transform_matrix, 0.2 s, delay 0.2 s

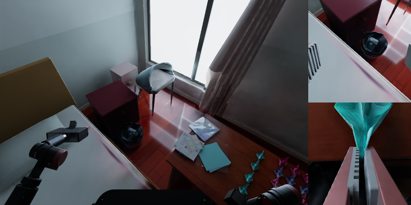R 210 -373 48, 5 -5 -100, -71 -70 0, 4. L 549 391 215, 75 -1 -66, 1 -100 2, 70. Base. Camera 106 0 881, 69 0 -72, 0 -100 0
right matrix: 0.700 -0.713 0.053 0.210 -0.711 -0.702 -0.050 -0.373 0.073 -0.002 -0.997 0.048; gripper: 0.004
left matrix: 0.660 0.014 0.751 0.549 0.027 -1.000 -0.006 0.391 0.751 0.024 -0.660 0.215; gripper: 0.070
base: 0.000 0.000 0.000

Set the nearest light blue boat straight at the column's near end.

right matrix: 0.698 -0.714 0.052 0.210 -0.712 -0.700 -0.050 -0.374 0.073 -0.002 -0.997 0.042; gripper: 0.002
left matrix: 0.660 0.014 0.751 0.549 0.027 -1.000 -0.005 0.391 0.751 0.024 -0.660 0.215
